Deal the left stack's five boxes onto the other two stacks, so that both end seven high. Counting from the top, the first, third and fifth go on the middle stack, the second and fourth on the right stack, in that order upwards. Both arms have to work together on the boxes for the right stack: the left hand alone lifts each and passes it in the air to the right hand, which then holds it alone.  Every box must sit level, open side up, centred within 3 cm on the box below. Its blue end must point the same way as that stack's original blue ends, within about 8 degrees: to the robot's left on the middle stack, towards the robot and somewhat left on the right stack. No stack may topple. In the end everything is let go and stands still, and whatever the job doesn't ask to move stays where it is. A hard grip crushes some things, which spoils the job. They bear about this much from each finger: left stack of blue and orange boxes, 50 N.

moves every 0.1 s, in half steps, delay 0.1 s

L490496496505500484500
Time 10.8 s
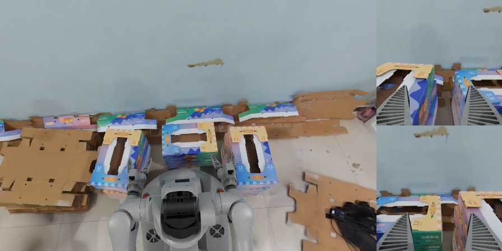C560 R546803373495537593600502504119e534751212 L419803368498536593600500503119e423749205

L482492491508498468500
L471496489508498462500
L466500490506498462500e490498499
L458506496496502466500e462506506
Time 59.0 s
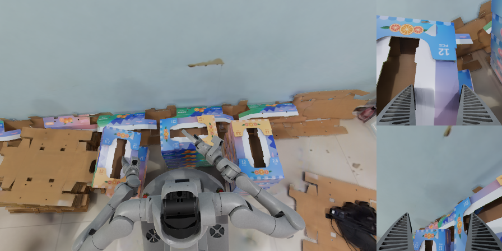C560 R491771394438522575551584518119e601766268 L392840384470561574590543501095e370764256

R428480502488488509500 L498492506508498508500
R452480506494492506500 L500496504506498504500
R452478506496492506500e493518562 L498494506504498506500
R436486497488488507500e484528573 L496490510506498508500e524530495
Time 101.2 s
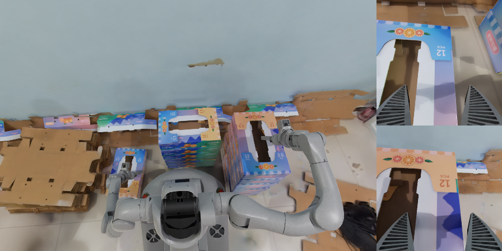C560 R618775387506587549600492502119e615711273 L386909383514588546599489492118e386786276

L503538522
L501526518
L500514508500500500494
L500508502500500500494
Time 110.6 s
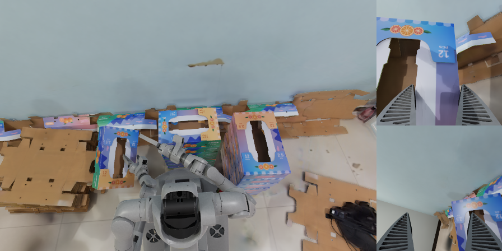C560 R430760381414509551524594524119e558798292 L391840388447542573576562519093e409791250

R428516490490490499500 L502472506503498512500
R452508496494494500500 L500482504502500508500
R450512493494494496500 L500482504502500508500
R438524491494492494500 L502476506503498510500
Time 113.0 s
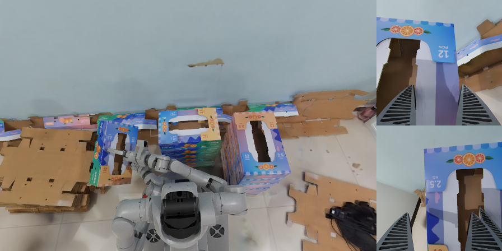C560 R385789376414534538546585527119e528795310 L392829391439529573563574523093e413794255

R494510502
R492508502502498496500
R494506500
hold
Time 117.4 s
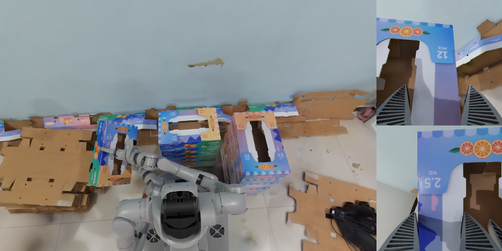C560 R369796382415536538548583529092e516790314 L392829391439529573563574523118e413794254

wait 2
L517496485500500498500
L532494468502500496500
L542504454505500486500
L550514452509502476500
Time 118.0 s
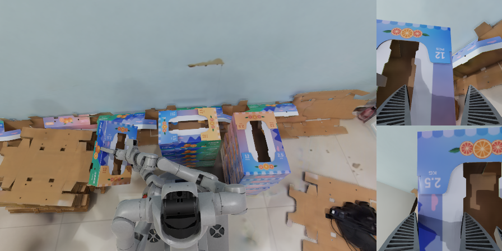C560 R369796382415536538548583529092e516789314 L398829386440530574566571525118e415793250

L536514468505502482500
R491484514504496498500 L525510475505504482500
R485470529510492497500 L529506479509506474500
R478452547516488495500e488460572 L527500479509508474500
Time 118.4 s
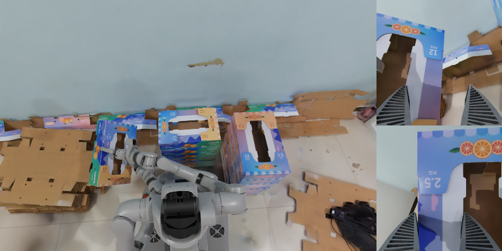C560 R367794383414536537548581533092e515787318 L405831381448535578578557526118e416788241

R477448557520486493500 L523494481507508478500
R479448555522486493500 L517492483505508482500
R482446549522484491500 L517484483505508482500
R485440553523484487500 L519478483507510478500
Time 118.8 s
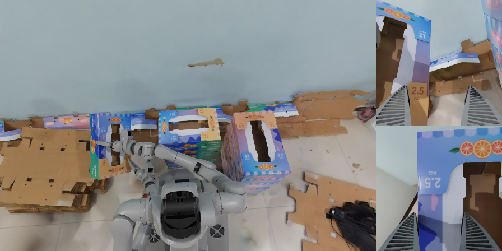C560 R363787391412535533548575546092e512779330 L409830378456538581585546524118e414783233

R490446548519486489500 L515478485507508482500
R494440542521486489500 L513478485505508486500
R498436542523486485500 L513476487505510484500
R500438536519488487500 L511478489503508488500
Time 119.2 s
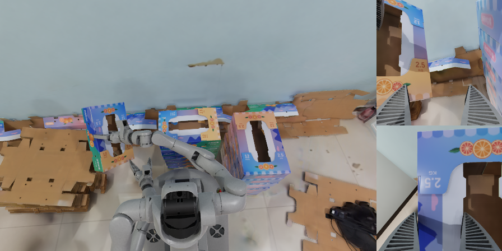C560 R361777399412539529548563561092e509767341 L412826376466539585592533521118e411776226

R504436532519488487500 L508482490502506492500
R510432531523486483500 L506484492502506492500
R511438527519490487500e500422542 L504486494502504494500
R517436523519490485500e502418538 L506488494502504494500
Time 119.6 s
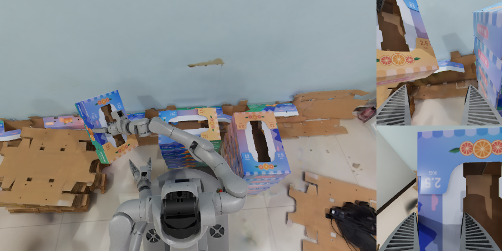C560 R362764405414544526547548574092e507750351 L414822374472540588595526518118e408770221

R527436527521488479500 L506486494502504494500
R523442523519490483500 L504488496
R527440515517490485500 L504488496500504496500
R537440514517488481500 L504488496500504494500
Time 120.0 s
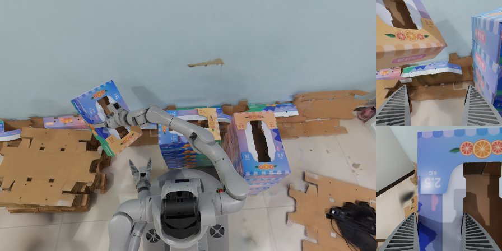C560 R367756408418551525546534582092e507736356 L415821373475540588596523517118e408768219

R535444516515490483500 L502488496
R541448512515490483500 L502490496502504498500
R554450509515488479500 L504490496502504496500
R551458515515490479500 L504492496
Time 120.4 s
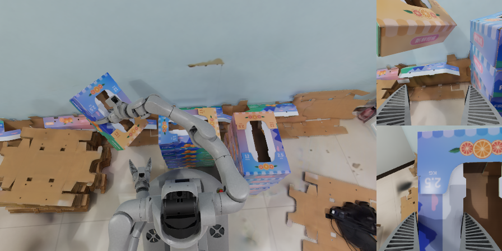C560 R374747409422558523542521588092e507722358 L415819373478540589597520515118e407765218

R557464515513492479500 L504490498502504496500
R566468507513490479500e524422505 L502488498
R566470509511490481500e530424506 L504490496500502498500
R572468512511490481500 L504490496500502496500
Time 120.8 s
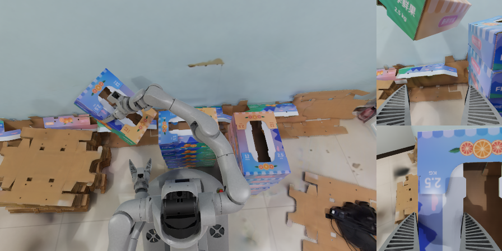C560 R387741410430568522536507593092e510707359 L416817372481539590598517514118e406762216

R576474508509490480500 L504492496500504496500
R580482508507490478500 L502490496
R578490504505490480500 L502490498502504496500
R578492502503492482500 L504490498
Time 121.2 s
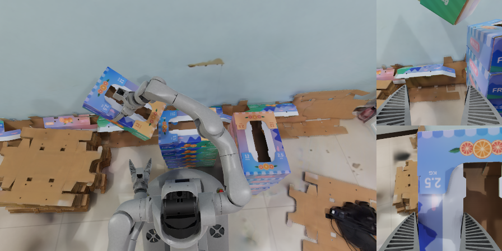C560 R399739410438576519529500596092e514697359 L416816372483539590598515512118e406761215

R580498502503492482500e546450500 L504490496502502498500
R554496505503494488500e536458498 L504492498
R548486504504494492500 L504492498500502498500
R560500499503492488500 L504490498500504496500
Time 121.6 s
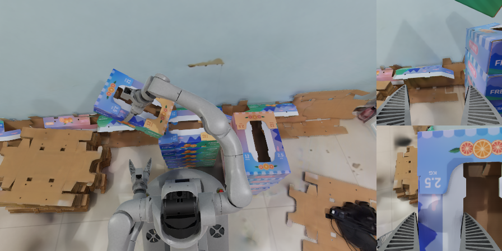C560 R412740409445582516523497597092e521690359 L417814371484539591599513511118e406759214

R576510502501492484500 L502490496
R550502503501496490500 L502492498
R548504500501496490500e526468491 L502492498502502498500
R562512499499494486500e535466490 L502490498502504496500
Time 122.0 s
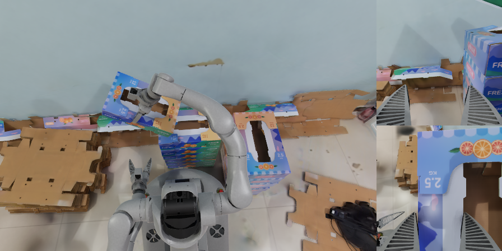C560 R426743408453587512518496598092e528685359 L417812371487538591599511510118e405757213

R570506500499492486500 L502492496
R544500500500494492500 L502494496
R546508500500494492500 L504492498500502498500
R560516499499494488500 L504490498500502496500
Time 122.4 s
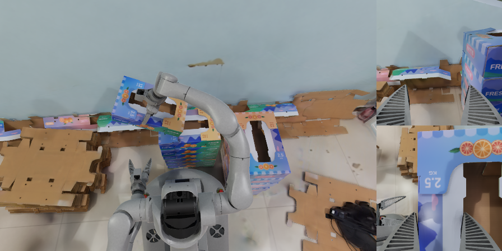C560 R435745407458590509513496599092e533681358 L418812370488538592599509509118e405755212

R572520500499494486500 L502488498502502496500
R546510500500494492500e526480491 L500490498
R546512500498494492500 L502492498500502498500
R556514497499494490500 L502492496500504498500
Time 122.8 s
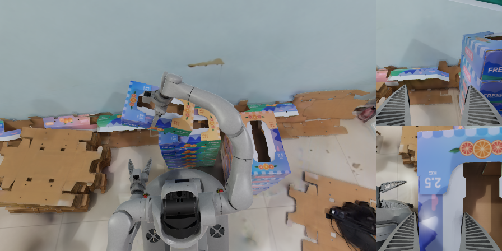C560 R448749406466594505508498600092e539678357 L418810370490538592599506508118e405753211

R568522497499494488500 L502490496500504498500
R546514498498496492500 L502492498
R544516498498496492500 L504490498502502498500
R556524497499494490500 L504490496502502496500
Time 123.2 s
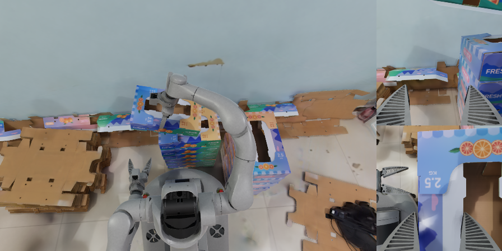C560 R459754405472596502504499600092e544677356 L418808369492537592600505506118e405751210

R568530497497494488500 L502490496
R544516500498496492500 L500494498
R542518500498496492500 L502490498500504498500
R554528497497494490500 L504488498
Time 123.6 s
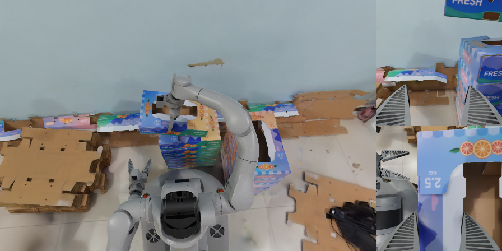C560 R470759404479598498501502600092e548677356 L419807369494537593600503505118e405750209

R564536497497494490500 L504486496500504496500
R540522498498496494500 L502492496
R536524498498496494500 L502492498
R540530500498496492500 L502490500
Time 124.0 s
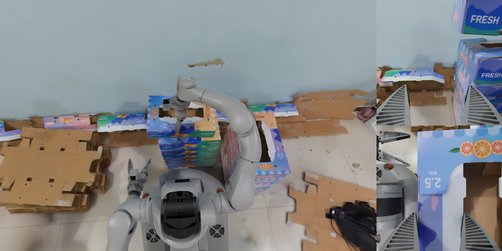C560 R479765403485599495497505600092e552678356 L419805369496537593600501504118e405748209

R540532500496496492500 L502490498502502498500
R532528498496496494500 L500494496
R526526497e508494494 L500496498
R516518499e504490492 L500498498
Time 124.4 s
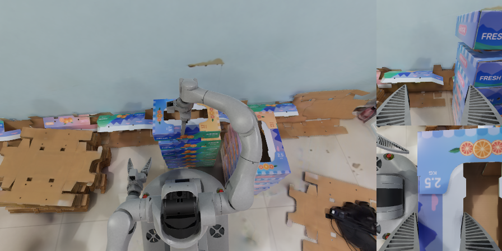C560 R487771402490599492496508600092e554678356 L419804368497536593600500503118e404746208

R508508504 Le488494503
R504510504502498498500 Le486494503
R506514502
R506514502
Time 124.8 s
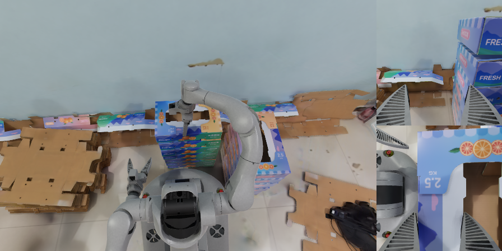C560 R488773402490599492495507600092e555678355 L419804368497536593600500503118e403746208

R506514502
R506514502
R506514502498500498500e494496500
R506514502e492494498
